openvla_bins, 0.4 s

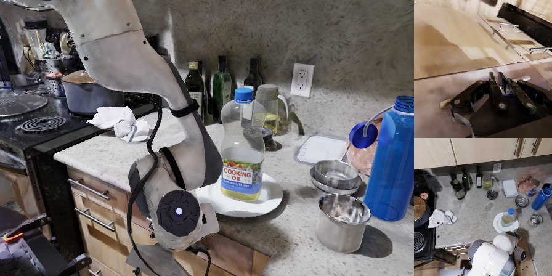R -84 265 783, -11 44 89, -88 -46 12, 16. Camera 624, 0 -91 -42

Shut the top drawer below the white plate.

132 125 134 131 130 126 44
